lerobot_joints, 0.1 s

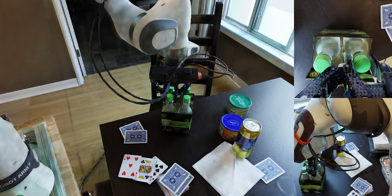R joints 5 13 -1 -136 0 150 -46, 504 35 148, 0 1 -100, -77 63 1, 34. Camera 162 -404 625, 37 66 -65, 85 -52 -4
{"j1.pos": 4.6, "j2.pos": 13.4, "j3.pos": -0.7, "j4.pos": -136.3, "j5.pos": 0.3, "j6.pos": 150.3, "j7.pos": -46.2, "grip.pos": 38}

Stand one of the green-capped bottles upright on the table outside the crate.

{"j1.pos": 4.6, "j2.pos": 12.9, "j3.pos": -0.7, "j4.pos": -136.8, "j5.pos": 0.3, "j6.pos": 150.3, "j7.pos": -46.1, "grip.pos": 0}
